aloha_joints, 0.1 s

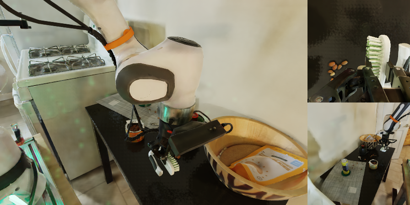R joints -37 3 2 -148 0 151 -108, 366 -252 120, 0 0 -100, -95 30 0, 25. Camera 108 -429 515, 61 59 -53, 71 -70 4
[-0.640, 0.046, 0.042, -2.582, 0.006, 2.629, -1.882, 0.28]

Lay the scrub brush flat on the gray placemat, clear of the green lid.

[-0.600, -0.016, 0.075, -2.609, 0.015, 2.595, -1.778, 0.01]
